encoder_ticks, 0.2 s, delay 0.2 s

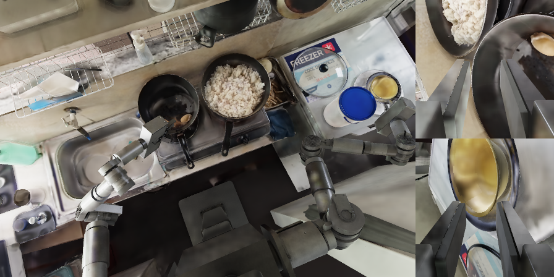R joints 145 -68 -1 -106 -10 91 26, 315 -958 370, 54 -60 -59, -40 43 -81, 17. L joints -144 -87 141 -109 -42 79 75, 548 6 506, 38 -71 -59, -27 52 -81, 17. Camera 276 -40 1353, 19 -7 -98, -36 -93 0
3703,1277,2038,845,1930,3081,2340,17,409,1053,3655,804,1568,2944,2899,17

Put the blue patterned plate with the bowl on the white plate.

done
